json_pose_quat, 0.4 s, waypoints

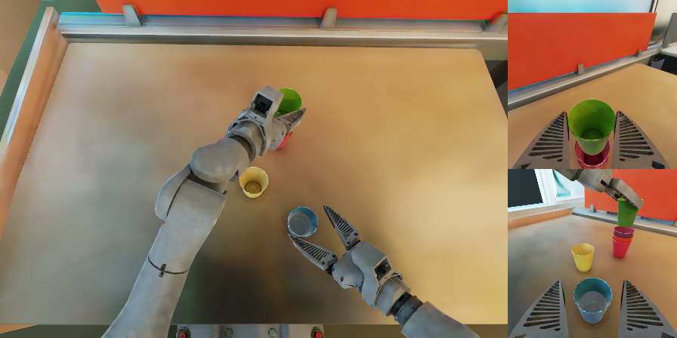R 469 -132 125, 68 53 -50, 61 -79 0, 103. L 747 -70 219, 74 -45 -50, -53 -85 -2, 84. Base. Camera 352 23 803, 36 -3 -93, 0 -100 3
{"right": {"position": [0.469, -0.132, 0.125], "rotation": [0.162, -0.820, -0.281, -0.471], "gripper": 0.103}, "left": {"position": [0.747, -0.070, 0.219], "rotation": [0.130, 0.830, -0.242, 0.485], "gripper": 0.084}, "base": [0.000, 0.000, 0.000]}

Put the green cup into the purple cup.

{"right": {"gripper": 0.104}, "left": {"position": [0.748, -0.071, 0.196], "rotation": [0.131, 0.830, -0.242, 0.485], "gripper": 0.070}, "base": [0.000, 0.000, -0.001]}
